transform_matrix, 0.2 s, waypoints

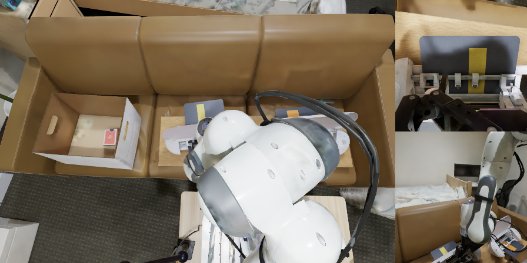R 342 194 253, -1 -1 -100, -12 99 -1, 88. Camera 155 203 1242, 26 4 -96, 0 -100 -4
matrix: -0.993 -0.121 -0.011 0.342 -0.121 0.993 -0.008 0.194 0.012 -0.007 -1.000 0.253; gripper: 0.088

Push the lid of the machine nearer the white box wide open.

matrix: -0.993 -0.122 -0.004 0.346 -0.122 0.993 -0.004 0.195 0.005 -0.003 -1.000 0.252; gripper: 0.089
